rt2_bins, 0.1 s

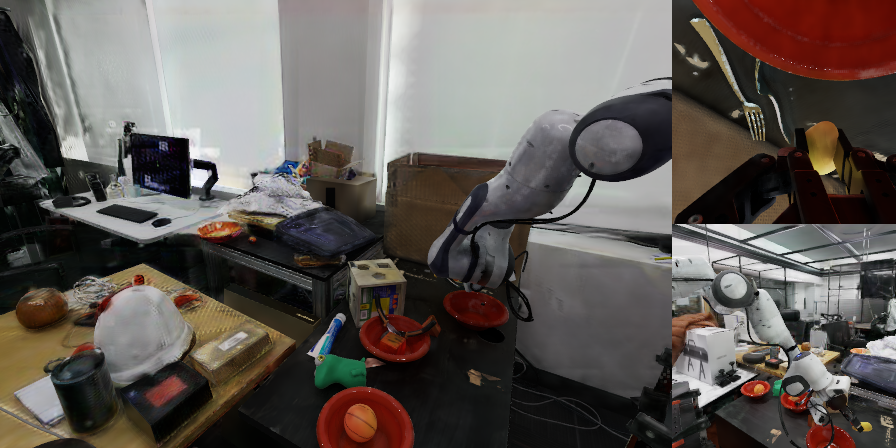R 685 -297 94, 43 -43 -79, 50 85 -18, 24. Camera 244 584 604, 71 -61 -35, -65 -76 1

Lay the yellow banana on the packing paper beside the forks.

0 129 128 124 128 128 128 255
